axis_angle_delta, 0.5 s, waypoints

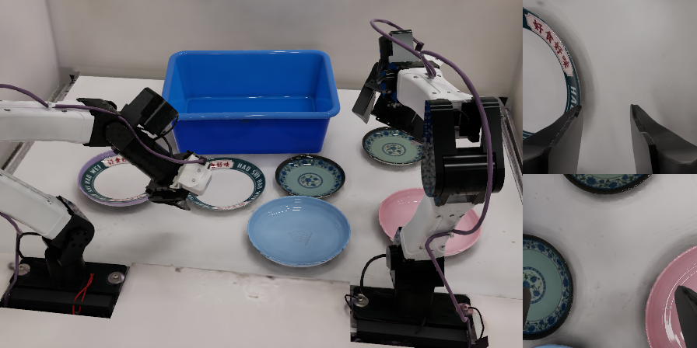R 320 -264 175, 73 -12 -68, -35 -91 -21, 94. L 149 108 93, 13 -65 -75, -85 32 -42, 34. Camera -804 -146 891, 79 10 -60, 12 -99 0

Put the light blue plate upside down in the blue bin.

right position: 0.0 0.0 0.0
left position: 0.5 -7.4 -0.4; rotation: 0.10 -0.63 -0.77 42.3; gripper: 3.4
